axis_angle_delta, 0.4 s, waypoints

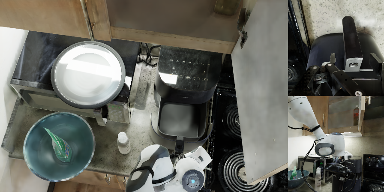R 486 -141 170, 43 3 -90, 3 100 4, 64. Camera 162 -20 1532, 38 3 -92, 9 -100 0

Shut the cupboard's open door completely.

position: -6.4 -8.3 2.2; rotation: 0.98 -0.18 -0.06 28.8; gripper: 6.4
